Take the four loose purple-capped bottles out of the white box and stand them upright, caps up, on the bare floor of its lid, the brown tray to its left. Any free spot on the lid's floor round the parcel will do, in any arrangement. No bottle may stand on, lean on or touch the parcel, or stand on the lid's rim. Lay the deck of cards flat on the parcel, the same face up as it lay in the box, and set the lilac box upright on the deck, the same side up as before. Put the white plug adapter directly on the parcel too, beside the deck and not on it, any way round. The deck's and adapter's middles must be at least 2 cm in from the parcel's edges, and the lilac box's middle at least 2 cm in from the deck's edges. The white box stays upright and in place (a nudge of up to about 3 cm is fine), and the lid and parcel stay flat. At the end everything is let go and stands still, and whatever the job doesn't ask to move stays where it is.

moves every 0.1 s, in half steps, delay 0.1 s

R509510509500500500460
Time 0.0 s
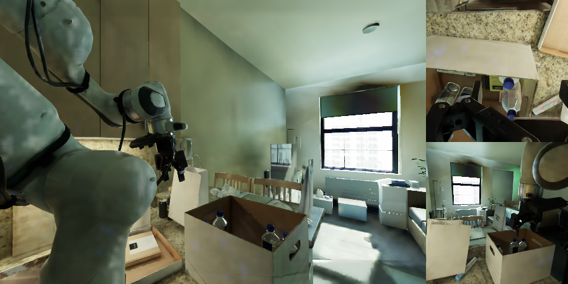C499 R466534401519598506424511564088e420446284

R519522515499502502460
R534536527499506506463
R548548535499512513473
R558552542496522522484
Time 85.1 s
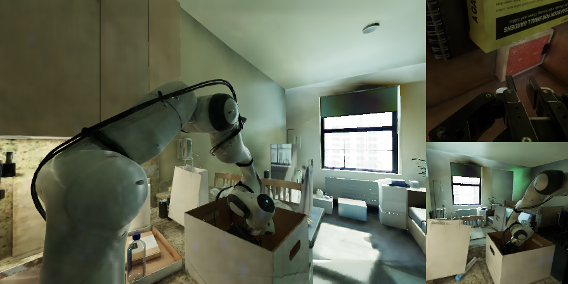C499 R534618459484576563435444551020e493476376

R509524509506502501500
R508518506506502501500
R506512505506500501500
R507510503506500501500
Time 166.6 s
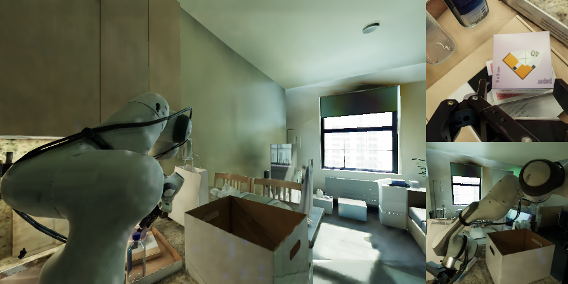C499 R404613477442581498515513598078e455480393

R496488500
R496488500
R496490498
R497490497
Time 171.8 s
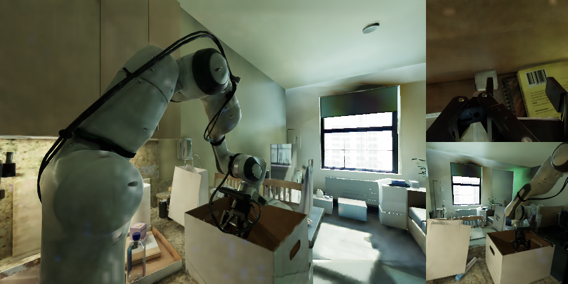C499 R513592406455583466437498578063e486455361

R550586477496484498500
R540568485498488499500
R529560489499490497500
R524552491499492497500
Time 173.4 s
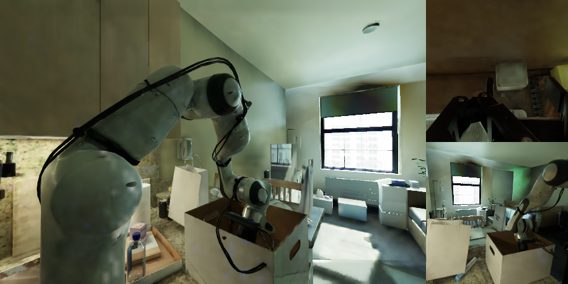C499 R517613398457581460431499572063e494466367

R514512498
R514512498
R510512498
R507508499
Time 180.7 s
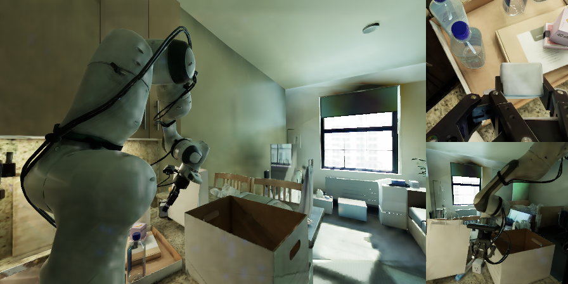C499 R442575448447585492483499599044e462445360

R423568539499516506490
R424570540499516506490
R425572538497516505490
R425574538497516505490
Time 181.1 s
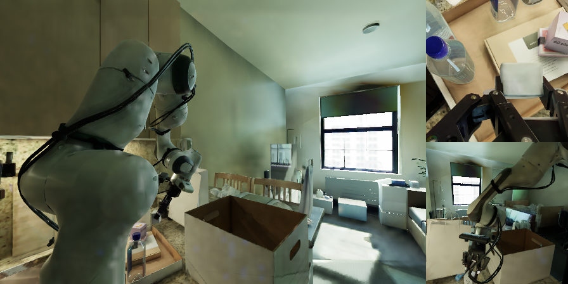C499 R431584451446584495489499599044e461449367

R429578540497516507490
R432582542498516508490
R438586544498514508490
R450592541498512508490
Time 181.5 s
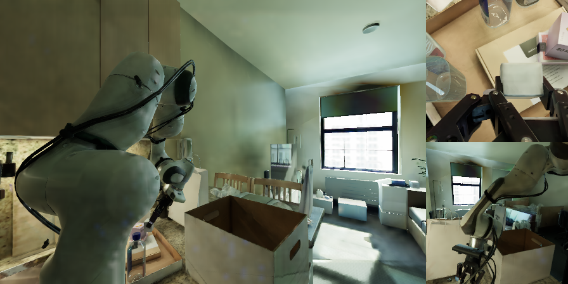C499 R422595453445584498495499600044e461455374

R461592537499510506490
R471586535499508506490
R476576533499506506490
R480554530501504507490
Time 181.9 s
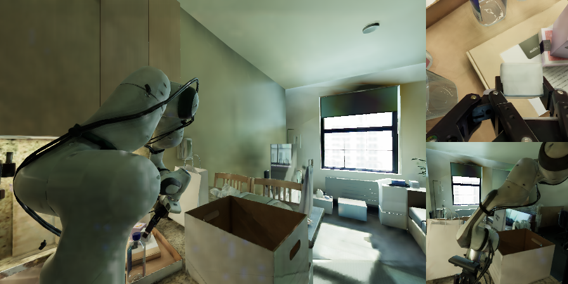C499 R418607454445583499499501600044e462462381

R484546530502502505490
R485540528
R486536526
R486536522
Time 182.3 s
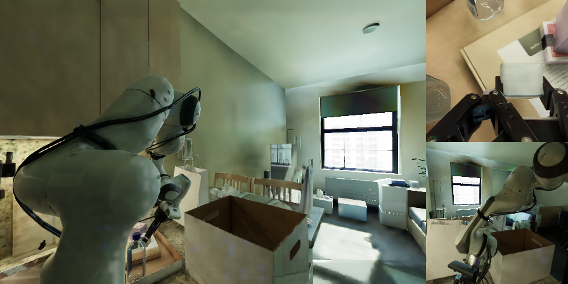C499 R418613455444583499500501600044e463467384

R486534520
R486530520
R488528521
R488530521
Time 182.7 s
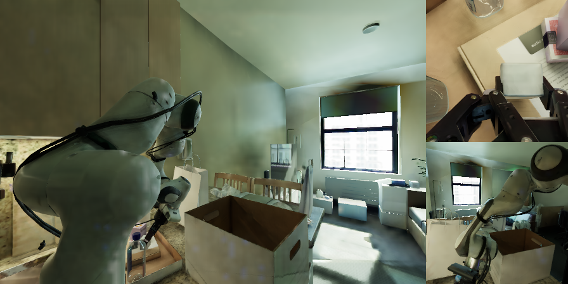C499 R418616455444583499500501600044e464469386

R488526521
R489524519
R489522519
R489520519
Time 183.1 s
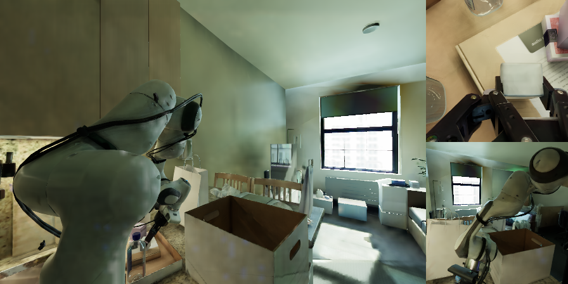C499 R418617456444583500501501600044e464471386

R489518519
R490516517
R488516516
R488514516
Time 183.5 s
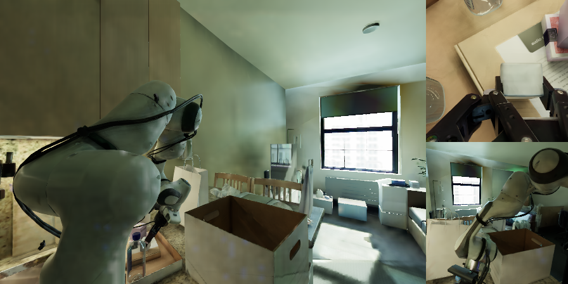C499 R417618456444583500501501600044e464471387

R491514516
R495512511
R499508506
hold
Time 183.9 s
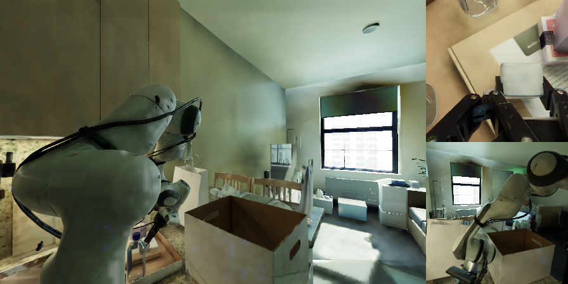C499 R416620458443582500501500600044e463473388

hold
R503496497
R502496496
R500496496
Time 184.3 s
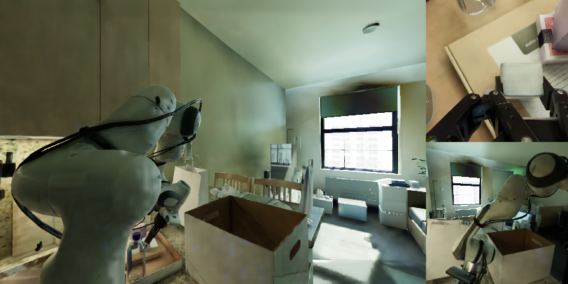C499 R416620458443582501501500600044e463474389

R500496496
R500496496
R500496496
R500496496
R500496496
R500496496
R500496496
R500496496
R500496496
R500496496
R500496496
R502496496
R502496496
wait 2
R502500501500500500520
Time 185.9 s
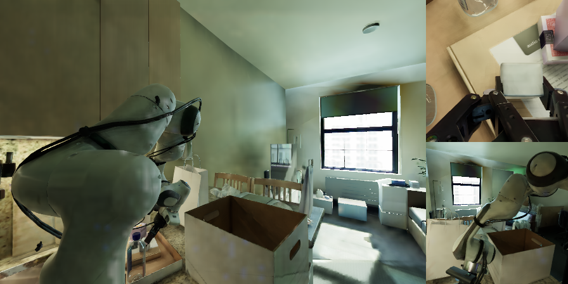C499 R416620458443582500500500600044e463473388

R502500501500500500520
R502500501500500500520
R502500501500500500512
hold
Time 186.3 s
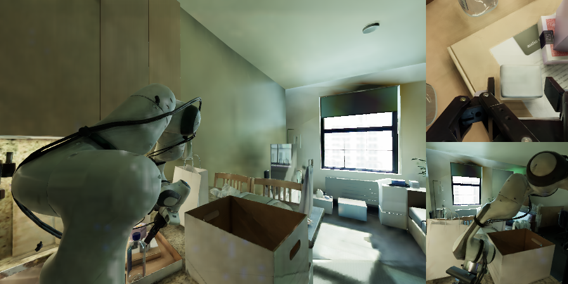C499 R416619458443582500500500600062e463473388

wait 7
R500484500
R500468500
R500442500
R501422498
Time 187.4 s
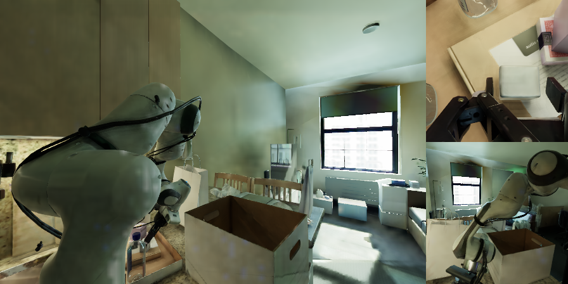C499 R416619458443582500500500600064e463473388

R502396496
R501378494
R502360492
R501348489
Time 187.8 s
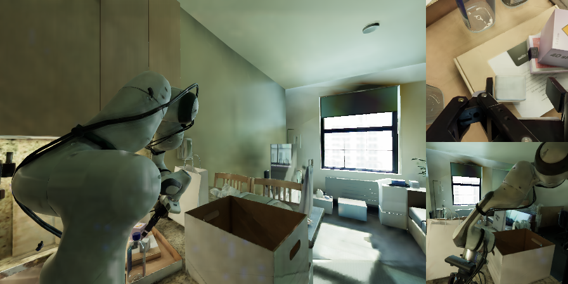C499 R416604459442581500499499600064e461463381

R503388488
R504434486
R505478485
R503504488
